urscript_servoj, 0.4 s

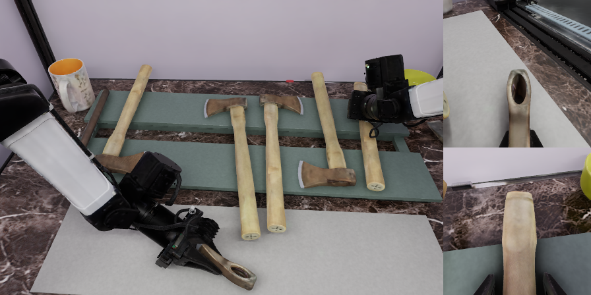R joints 19 129 81 10 20 15, 569 -296 46, 80 -13 -59, -16 -99 0, 46. L joints -45 114 38 26 58 50, 142 55 21, -37 -83 -41, -90 43 -6, 15. Camera -120 30 562, 71 4 -70, 5 -100 -1
servoj([0.3393, 2.2570, 1.4103, 0.1718, 0.3504, 0.2641]) # right
rq_move(130) # right
servoj([-0.7870, 1.9945, 0.6545, 0.4469, 1.0131, 0.8792]) # left
rq_move(215) # left

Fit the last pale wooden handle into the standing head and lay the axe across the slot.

servoj([0.3333, 2.2688, 1.4197, 0.1895, 0.3506, 0.2590]) # right
rq_move(127) # right
servoj([-0.7905, 1.9838, 0.6530, 0.3936, 0.9914, 0.8779]) # left
rq_move(255) # left
